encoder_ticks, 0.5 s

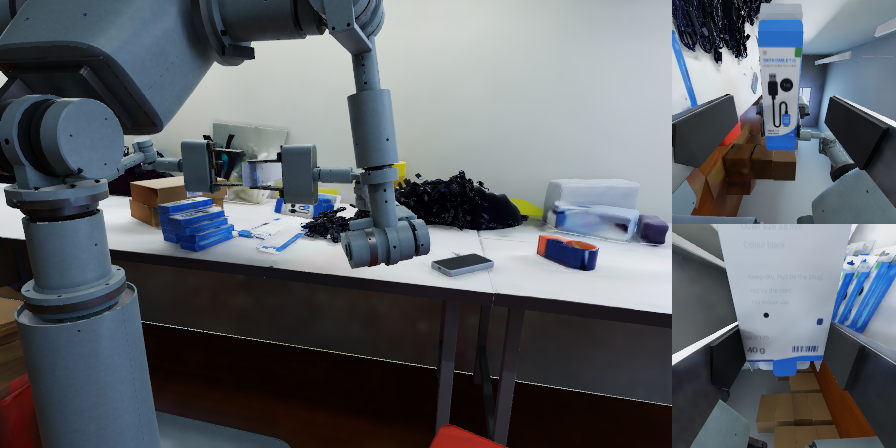R joints -49 80 -116 103 -87 63 5, 354 -31 221, 0 100 -3, 0 -3 -100, 62. L joints 25 91 -79 -87 -88 78 -16, 424 57 225, 1 -100 -1, -1 -1 100, 88. Camera -647 -542 382, 93 26 -26, 27 -96 0
1494,2957,724,3216,1057,2760,2110,62,2328,3089,1150,1057,1041,2940,1860,88

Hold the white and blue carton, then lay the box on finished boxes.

1491,2965,728,3208,1070,2764,2101,56,2330,3095,1156,1056,1047,2935,1859,88
